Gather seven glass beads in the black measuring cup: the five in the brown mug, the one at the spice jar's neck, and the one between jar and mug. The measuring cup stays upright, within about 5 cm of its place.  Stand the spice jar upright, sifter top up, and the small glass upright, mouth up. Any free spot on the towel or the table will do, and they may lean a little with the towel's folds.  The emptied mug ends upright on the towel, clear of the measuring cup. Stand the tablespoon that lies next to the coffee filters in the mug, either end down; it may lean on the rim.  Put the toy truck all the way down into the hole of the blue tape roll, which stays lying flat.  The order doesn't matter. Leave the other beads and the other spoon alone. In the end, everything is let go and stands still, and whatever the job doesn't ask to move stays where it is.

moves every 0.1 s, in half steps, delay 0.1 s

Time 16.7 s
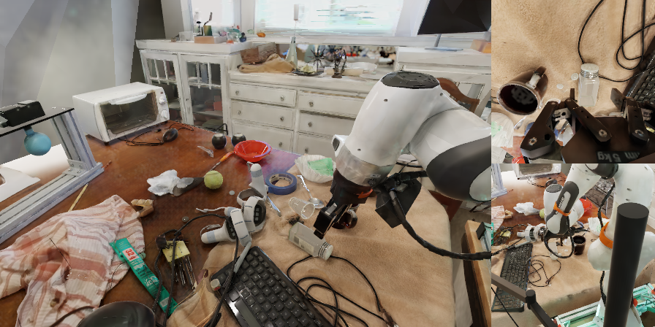C532 R545608352487598514430501429066e633464321

R488498504
R489496505
R489496505
R492498504
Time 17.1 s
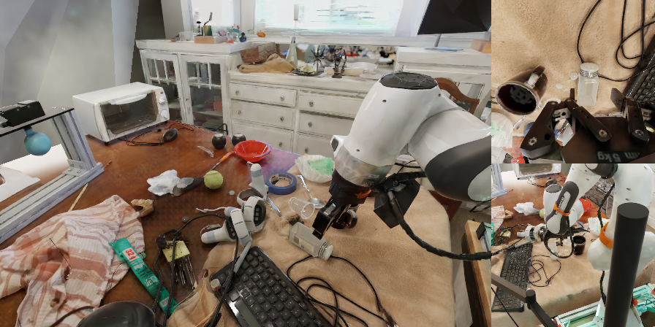C532 R544608352487598514429500429066e632465322

R493500503
hold
hold
hold
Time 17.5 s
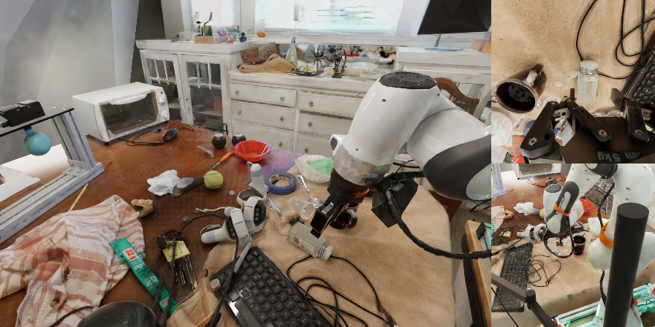C532 R543608352486598514429500429066e632465322

hold
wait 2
R498516503
R494534506502502501500
R492552509
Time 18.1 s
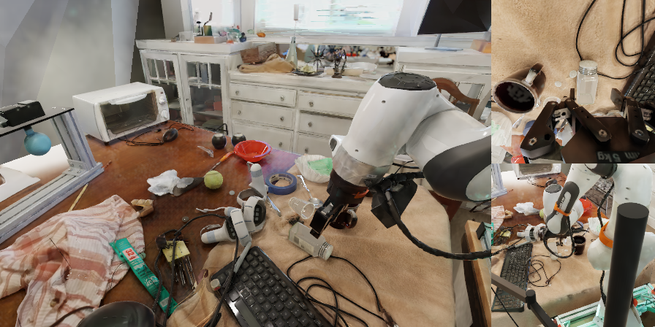C532 R543609352486598515429500429066e631465323

R489562512
R488560514
R488546511
R487536505
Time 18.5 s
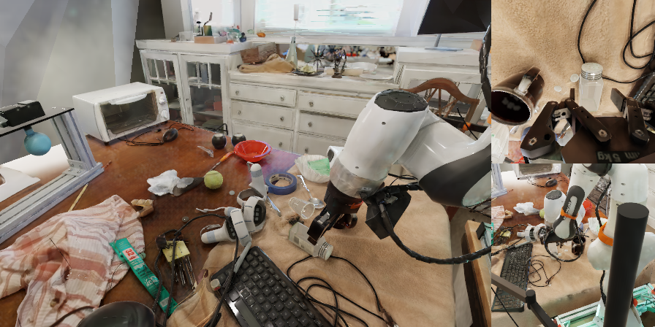C532 R543616354485598515429500430066e625468329

R488528504
R489524502
R491522503
R493518503
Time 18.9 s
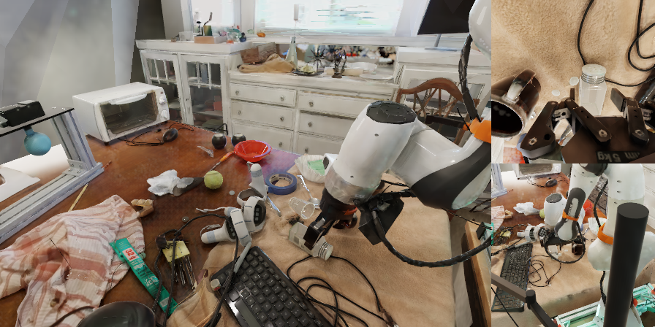C532 R542621354485598514429500430066e621470332

R493518503
R495518504
R495516504
R495512504
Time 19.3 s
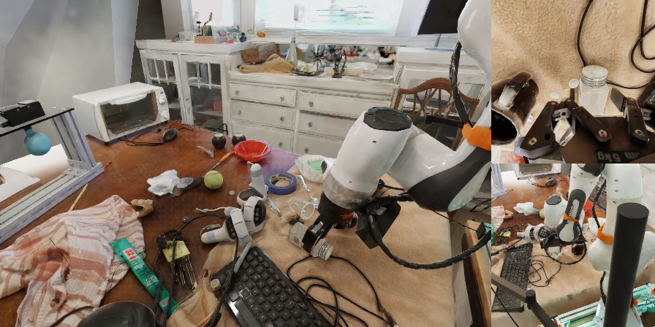C532 R541623355485598514429500430066e618472334

R496506502
R496502502
hold
hold
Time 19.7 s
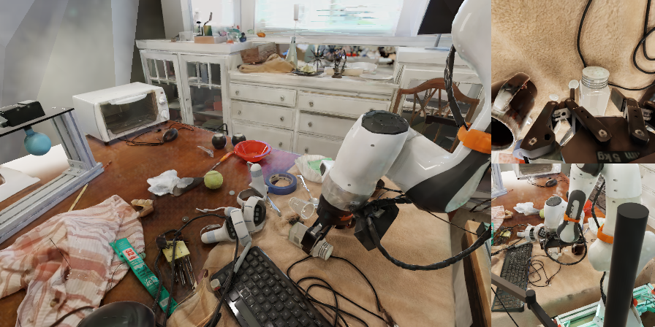C532 R541625355486598514428500430066e617473334

hold
hold
hold
hold
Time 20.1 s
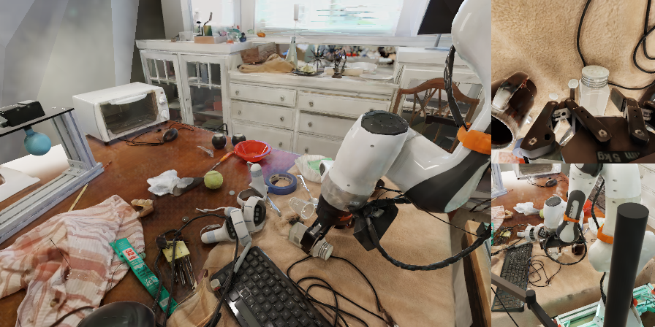C532 R541625355486598515429500430066e616473334

hold
hold
R500498500500500500460
R500498500500500500460
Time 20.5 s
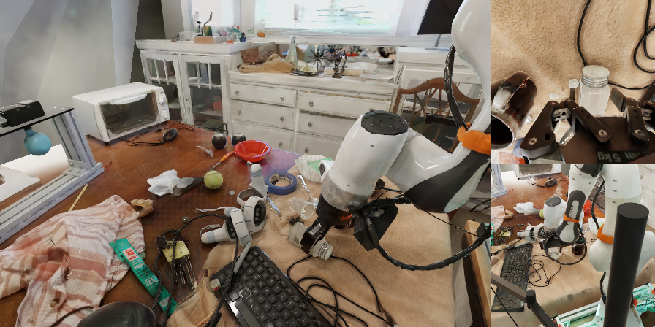C532 R541625355486598515428500430064e616473334

R500498500500500500460
R500498500500500500460
R500498500500500500460
R500500500500500500460
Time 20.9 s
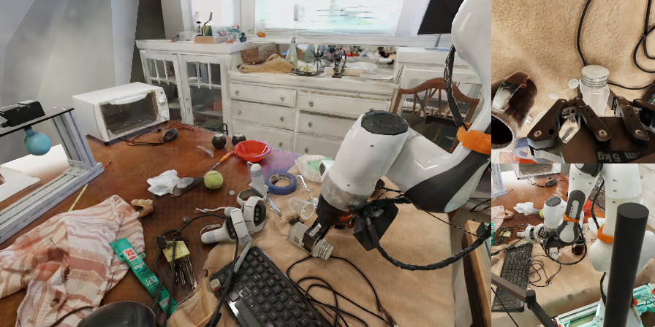C532 R541625355486598515428500430044e616473334

R500500500500500500460
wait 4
R503486499499500497490
R506474499
R514462497496496488490
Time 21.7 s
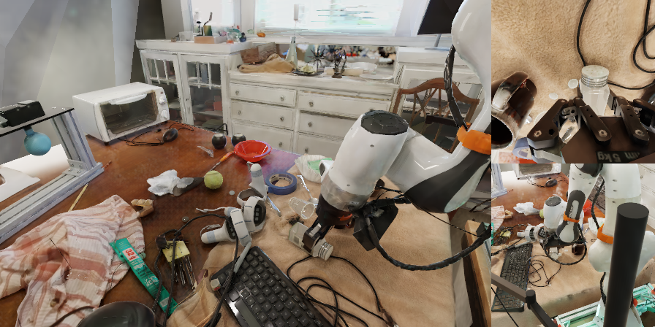C532 R540624355485598514428500430044e617472334

R524452497495492482490
R542442492491486470490
R554434488489482463490
R562436484486478457490
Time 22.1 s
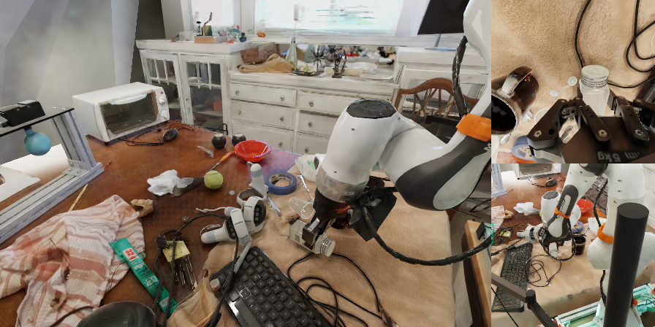C532 R542620354494599510430503428044e621470332

R561438481482476454490
R558446479481476453490
R554456476479476452490
R549464473476476453490
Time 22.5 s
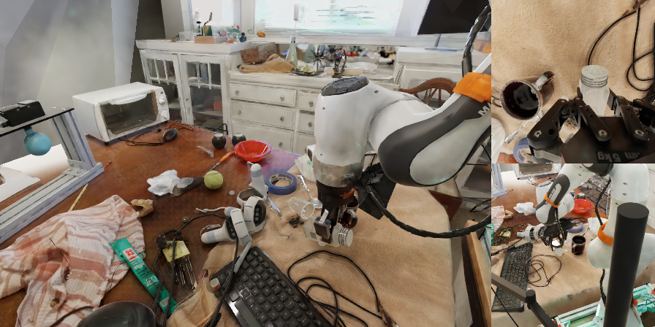C532 R550612352517598504440514421044e625468328

R546472471476478453490
R541480467475478452490
R539488464472478452490
R535494463470478451490
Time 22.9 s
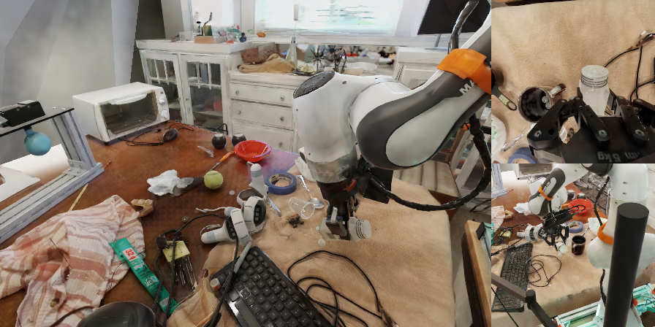C532 R559607350540592500454521414044e623469329

R535496463471478449490
R532498466471478449490
R533498469474478449490
R532498474476476450490
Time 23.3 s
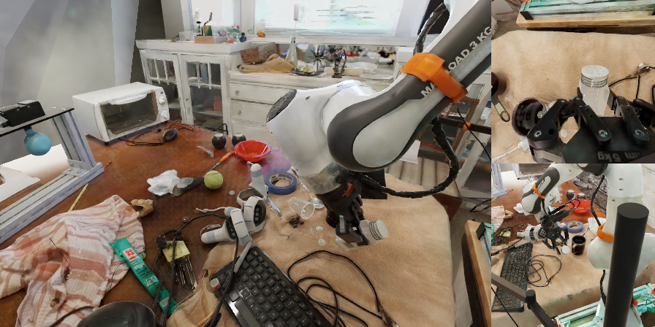C532 R566606345561579495467520408044e615474334

R534498475476476450490
R534500475474476449490
R533500476475476447490
R534502477475476447490
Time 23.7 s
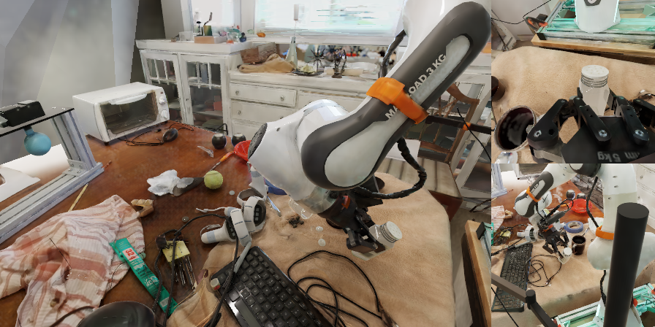C532 R572606341579562496482517403044e606481339

R533506479477478448490
R531508480476478450490
R528508483477480451490
R523508487480482458490
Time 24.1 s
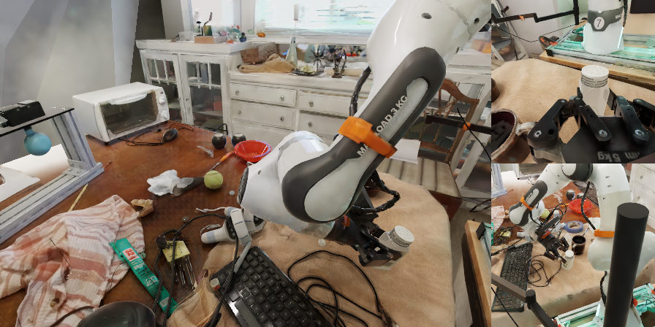C532 R578607338591541500495510401044e596491342

R519508489481484463490
R512504493486490474490
R505502496489492481490
R503502499491494484490
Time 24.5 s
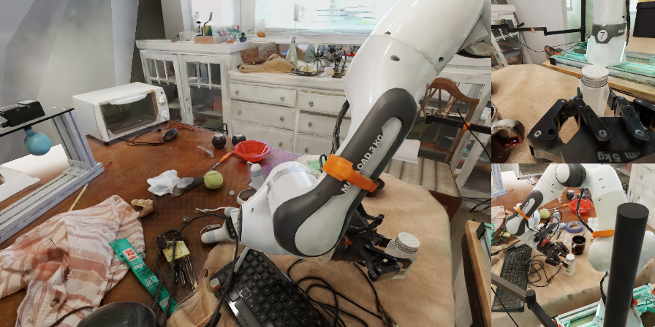C532 R582610336596526504503504400044e589500343

R502500501492494487490
R500502500493496488490
R500506500494496491490
R499506502494496491490
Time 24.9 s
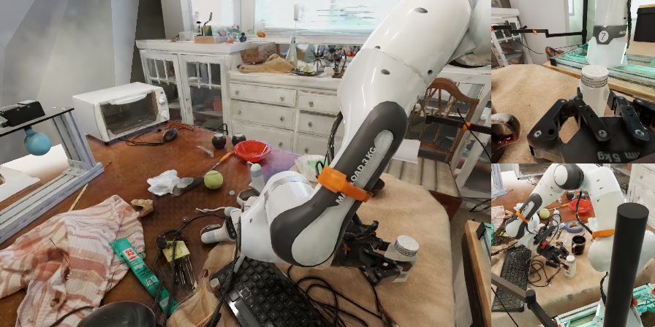C532 R582612336597523505505502400044e587503343

R499502502494498494490
R497496501494498494490
R497496501496498495490
R498496499495498497490
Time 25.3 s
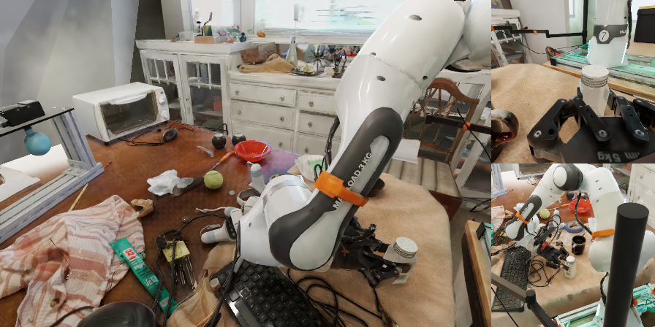C532 R582613336597522505505502400044e586505343

R498496499495498497490
R498496499495498497490
R498496499496498495490
hold
hold
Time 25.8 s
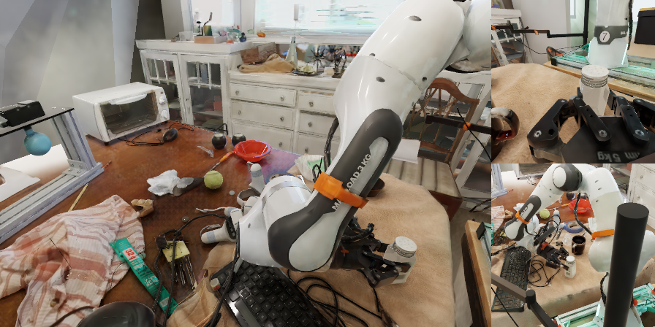C532 R582613336598521506506501400044e586505343

hold
hold
hold
hold
